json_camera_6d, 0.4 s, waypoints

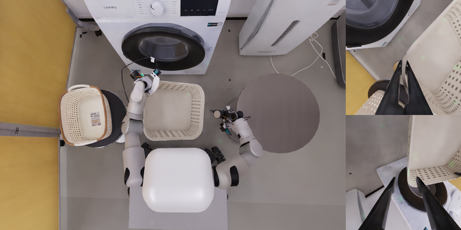R 227 -19 1030, -61 -20 77, -79 4 -61, 41. L -115 -160 953, 16 -22 96, 70 71 5, 7. Camera 1503, -4 -13 -99
{"right": {"position": [0.227, -0.019, 1.030], "rotation": [-0.087, 0.979, 0.183, -0.789, 0.044, -0.612], "gripper": 0.041}, "left": {"position": [-0.115, -0.160, 0.953], "rotation": [0.694, -0.670, -0.265, 0.703, 0.710, 0.047], "gripper": 0.007}}

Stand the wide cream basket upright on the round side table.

{"right": {"position": [0.224, -0.022, 1.039], "rotation": [-0.071, 0.980, 0.188, -0.795, 0.058, -0.604], "gripper": 0.041}, "left": {"position": [-0.112, -0.155, 0.959], "rotation": [0.684, -0.683, -0.255, 0.706, 0.708, -0.002], "gripper": 0.000}}
